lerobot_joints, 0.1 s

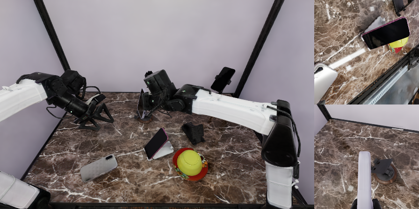R joints 61 115 108 -29 23 26, 360 47 253, 73 43 -53, 41 -90 -16, 13. L joints -17 84 78 -69 39 -12, 252 212 215, 0 -67 -75, -17 -73 66, 94. Camera -144 5 660, 76 0 -65, 0 -100 1
{"right_j1.pos": 61.4, "right_j2.pos": 115.1, "right_j3.pos": 108.5, "right_j4.pos": -28.6, "right_j5.pos": 23.2, "right_j6.pos": 25.9, "right_grip.pos": 14, "left_j1.pos": -17.3, "left_j2.pos": 84.1, "left_j3.pos": 78.5, "left_j4.pos": -69.4, "left_j5.pos": 39.0, "left_j6.pos": -12.4, "left_grip.pos": 99}

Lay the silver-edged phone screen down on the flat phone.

{"right_j1.pos": 63.8, "right_j2.pos": 111.1, "right_j3.pos": 108.2, "right_j4.pos": -31.7, "right_j5.pos": 26.0, "right_j6.pos": 15.1, "right_grip.pos": 0, "left_j1.pos": -16.3, "left_j2.pos": 87.4, "left_j3.pos": 83.0, "left_j4.pos": -66.8, "left_j5.pos": 47.2, "left_j6.pos": -24.6, "left_grip.pos": 100}
